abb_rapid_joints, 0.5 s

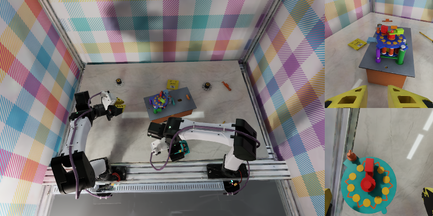R joints 72 96 76 -70 4 -36, 105 -28 110, 6 -4 -100, 95 32 5, 99. L joints 12 67 44 -25 66 46, 288 210 211, 45 -84 -31, -88 -47 0, 20. Camera -162 21 959, 49 -1 -87, -2 -100 -1
T_ROB_R: MoveAbsJ [72.1,96.4,75.8,-70.1,4.4,-36.3], vmax, fine, tool0;
T_ROB_R: g_MoveTo 99.3;
T_ROB_L: MoveAbsJ [12.0,67.0,43.7,-24.7,66.4,46.0], vmax, fine, tool0;
T_ROB_L: g_MoveTo 19.8;

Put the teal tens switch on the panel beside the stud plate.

T_ROB_R: MoveAbsJ [72.6,97.2,77.2,-76.5,5.2,-37.1], vmax, fine, tool0;
T_ROB_R: g_MoveTo 99.6;
T_ROB_L: MoveAbsJ [12.0,67.0,43.7,-24.7,66.5,46.0], vmax, fine, tool0;
T_ROB_L: g_MoveTo 19.2;
